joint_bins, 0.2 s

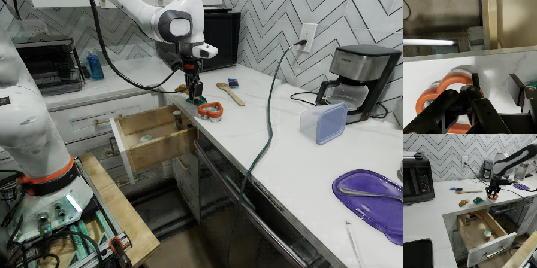R joints -3 -2 0 -130 1 130 15, 516 -31 65, 1 0 -100, 34 94 1, 40. Camera 37 -609 404, 55 62 -56, 74 -67 -1

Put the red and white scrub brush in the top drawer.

127 132 127 133 128 127 126 117
